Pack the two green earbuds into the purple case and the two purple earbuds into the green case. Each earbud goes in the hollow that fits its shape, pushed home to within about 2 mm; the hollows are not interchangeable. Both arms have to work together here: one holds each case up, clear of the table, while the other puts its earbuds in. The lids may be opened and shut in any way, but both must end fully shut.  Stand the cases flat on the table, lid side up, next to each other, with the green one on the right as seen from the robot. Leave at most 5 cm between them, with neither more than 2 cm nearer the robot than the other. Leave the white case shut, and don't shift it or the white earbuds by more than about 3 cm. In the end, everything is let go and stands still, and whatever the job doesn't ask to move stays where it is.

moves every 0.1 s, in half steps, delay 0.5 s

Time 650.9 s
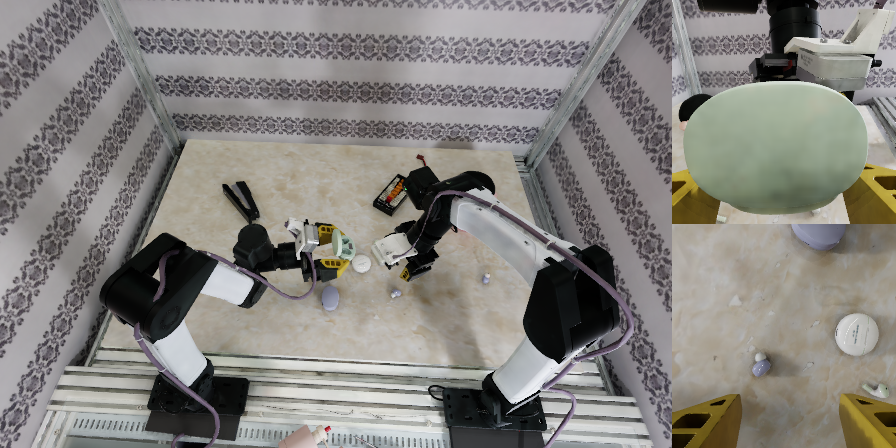C555 R534681344468594490447490584048 L506662347599496514514502401058

R520538503505478474500
R518530501501484478500
R518526497499486482500
R518524493497488482500
R518524491495488482500
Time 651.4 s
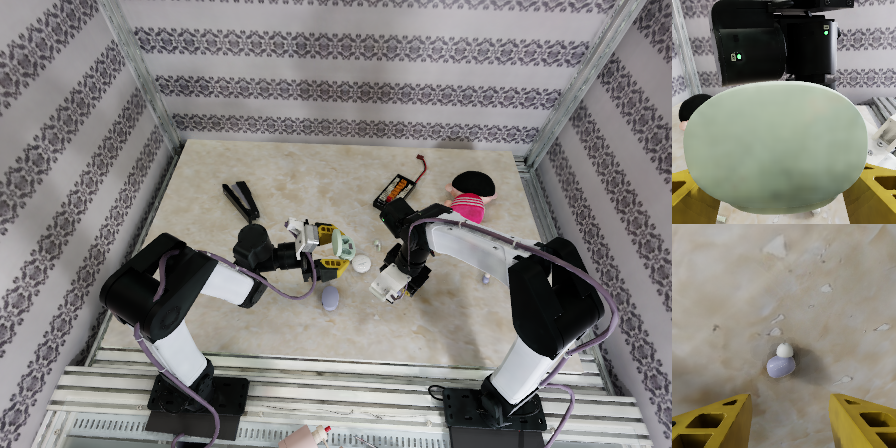C555 R537698342491600497424495565037 L506662347599496514514502401058

R518524489495490482500
R516520489495492484500
R514512491496494490500
R510504494496498494500
R508502492496500496500
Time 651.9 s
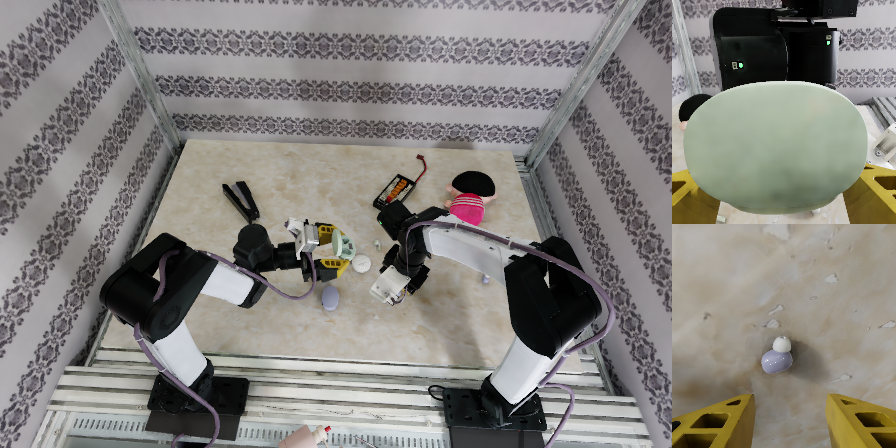C555 R537700343494600500421495561035 L506662347599496514514502401058

R508502492
R504500494
R504500494
R502500496
hold
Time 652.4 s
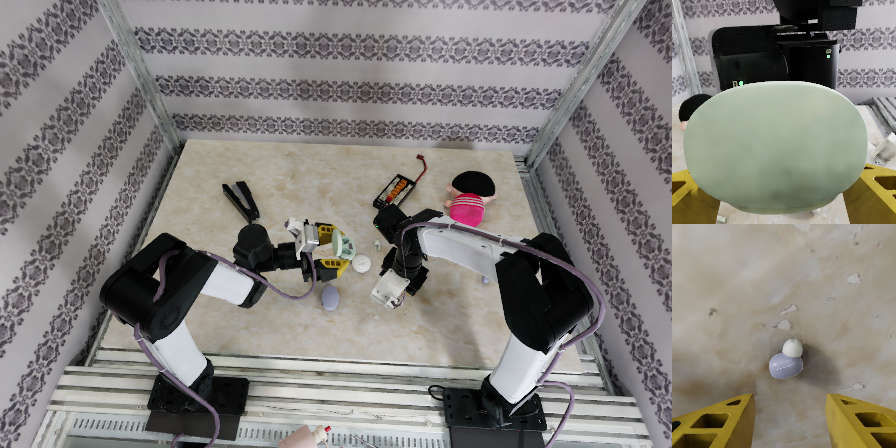C555 R539702343500600499418501558035 L506662347599496514514502401058

hold
hold
R498508500
R498518500500500500500
R496524502
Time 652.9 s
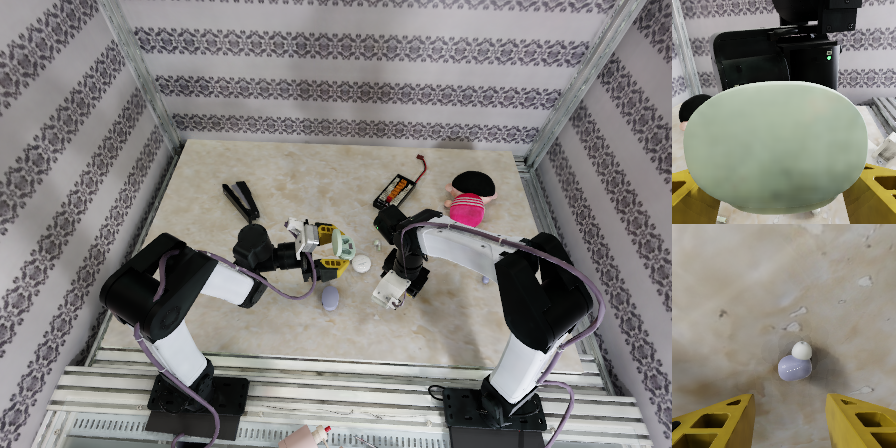C555 R539702342501600498418502558035 L506662347599496513514502401058

R492526506
R487522513506498504500
R485520517508498504500
R483518517508498506500
R483518517508498506500
R483518515508498506500
R487516513506498504500
